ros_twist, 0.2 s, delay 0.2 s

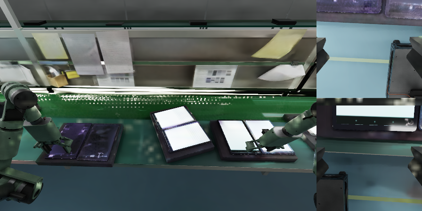R 503 -444 140, 28 2 -96, 2 -100 -1, 75. L 500 452 142, 0 -1 -100, 2 -100 1, 75. Base. Head 0 39. Camera 100 2 731, 78 0 -63, 0 -100 -1

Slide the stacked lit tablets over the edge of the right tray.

right_twist: {linear: {x: 0.000, y: 0.000, z: 0.000}, angular: {x: 0.00, y: 0.00, z: 0.00}}
right_gripper: {position: 0.075}
left_twist: {linear: {x: 0.000, y: 0.000, z: 0.000}, angular: {x: 0.00, y: 0.00, z: 0.00}}
left_gripper: {position: 0.075}
cmd_vel: {linear: {x: 0.041, y: -0.029}, angular: {z: 0.00}}
head: {pan: 0.00, tilt: 0.00}
